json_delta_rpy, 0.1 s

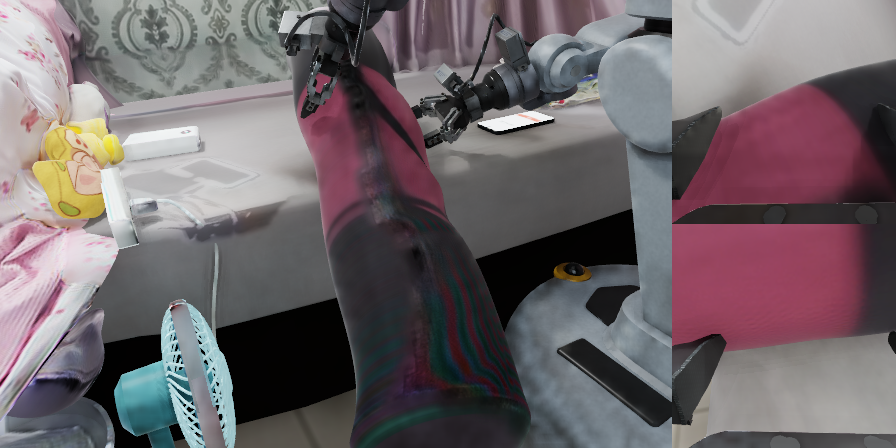R 274 326 55, 29 88 -36, 96 -27 11, 98. L 298 483 151, 67 15 -72, 69 -49 54, 98. Camera -463 773 353, 81 -35 -48, -42 -91 -6

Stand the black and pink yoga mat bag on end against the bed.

{"right": {"position": {"x": -4.0, "y": 2.8, "z": 1.4}, "rotation": {"roll": 0.0, "pitch": -2.8, "yaw": 0.7}}, "left": {"position": {"x": -8.5, "y": 3.8, "z": 0.5}, "rotation": {"roll": -1.1, "pitch": -2.2, "yaw": 0.3}}}
